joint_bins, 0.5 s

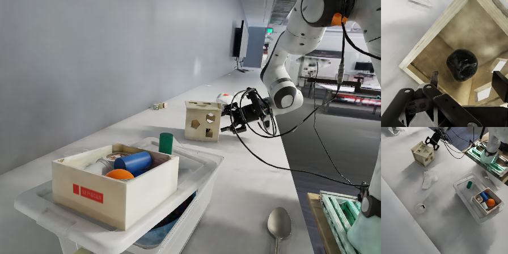R joints -15 26 -45 -127 103 105 -3, 482 -391 66, 89 21 -39, 43 -66 62, 72. Camera 354 611 341, 24 -93 -29, -96 -27 7

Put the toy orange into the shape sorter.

124 122 124 125 119 125 129 208
